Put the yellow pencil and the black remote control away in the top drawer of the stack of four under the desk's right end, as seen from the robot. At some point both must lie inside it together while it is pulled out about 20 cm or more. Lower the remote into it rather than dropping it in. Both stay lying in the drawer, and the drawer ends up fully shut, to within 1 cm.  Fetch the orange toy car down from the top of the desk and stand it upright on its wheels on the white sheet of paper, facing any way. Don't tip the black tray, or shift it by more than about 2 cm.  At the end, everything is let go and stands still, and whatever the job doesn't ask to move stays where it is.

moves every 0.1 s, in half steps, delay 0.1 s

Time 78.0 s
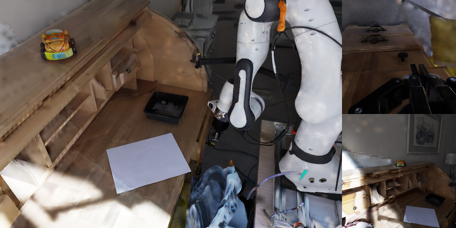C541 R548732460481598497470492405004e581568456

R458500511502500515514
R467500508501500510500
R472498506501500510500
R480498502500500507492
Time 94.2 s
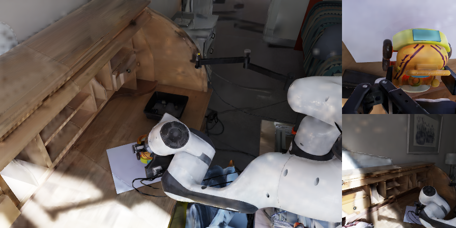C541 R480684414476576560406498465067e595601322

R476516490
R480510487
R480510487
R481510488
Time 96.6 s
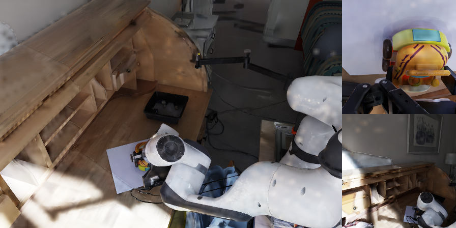C541 R478692413475576561406498465067e591606323

R497524498
R498528496
R499528494
R499528494e488502504
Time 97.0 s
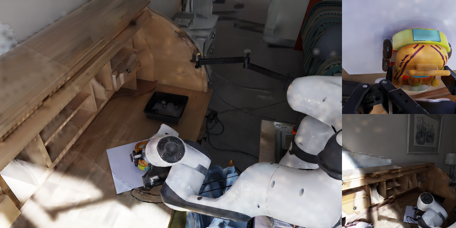C541 R478692414475575562406497465067e591606323

R500500500500500500490
hold
hold
hold
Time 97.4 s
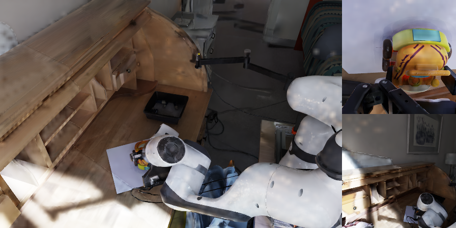C541 R477692414474574562407497464067e591606323

R501500498500500500516
R501500498500500500516
R501500498500500500516
R501500498500500500511
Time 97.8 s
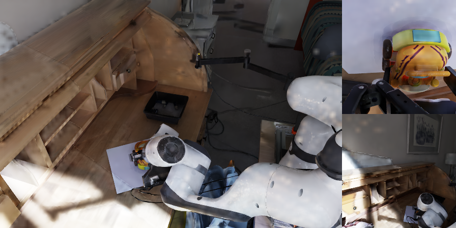C541 R477692414474574562407497464077e591606323

hold
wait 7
R506480494
R509460489
R516440482
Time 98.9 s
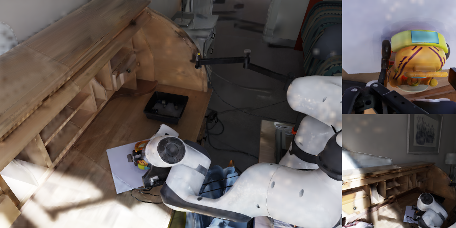C541 R477691414474574562407497464083e592606323

R524428477
R539418472
R551412468496502495500
R568404463494502494500
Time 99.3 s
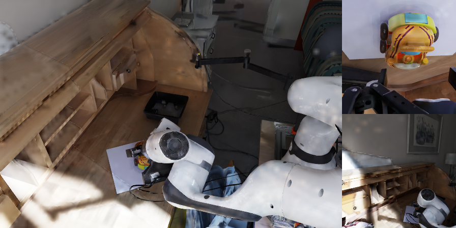C541 R478680411472572564407496463083e599604321

R582400457493502496500
R581416461492502495500
R574436469492502495500
R553470484491504492500
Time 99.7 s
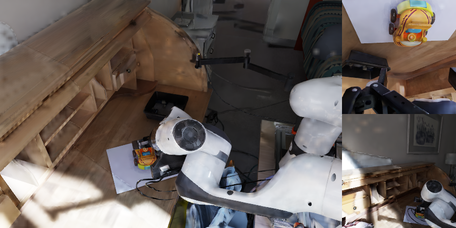C541 R485663404471571564407496463083e612600320

R535494496493504493500
R520508506493504493500
R515510507493502493500
R513510506493502493500
